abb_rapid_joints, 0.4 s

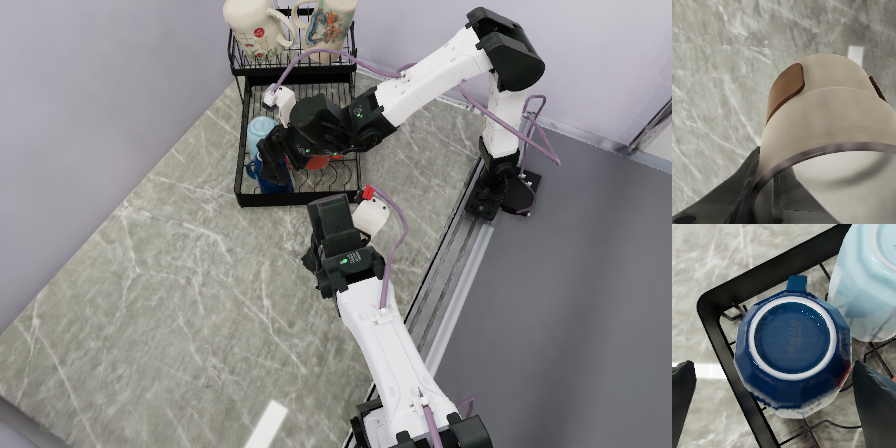R joints 37 103 67 3 29 23, 424 -57 151, 88 9 -46, 4 -99 -10, 86. L joints -43 67 50 -35 5 49, 225 104 160, 37 -50 -78, -91 -2 -42, 9. Camera 32 390 862, 25 -44 -86, -88 -47 -1
T_ROB_R: MoveAbsJ [37.2,102.5,66.8,3.3,28.5,23.2], vmax, fine, tool0;
T_ROB_R: g_MoveTo 86.1;
T_ROB_L: MoveAbsJ [-43.5,67.1,50.0,-35.0,5.2,49.3], vmax, fine, tool0;
T_ROB_L: g_MoveTo 9.2;

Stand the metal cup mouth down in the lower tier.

T_ROB_R: MoveAbsJ [29.5,87.4,57.4,3.4,-7.7,45.6], vmax, fine, tool0;
T_ROB_R: g_MoveTo 86.7;
T_ROB_L: MoveAbsJ [-31.2,56.4,40.8,-1.0,28.5,82.3], vmax, fine, tool0;
T_ROB_L: g_MoveTo 0.0;
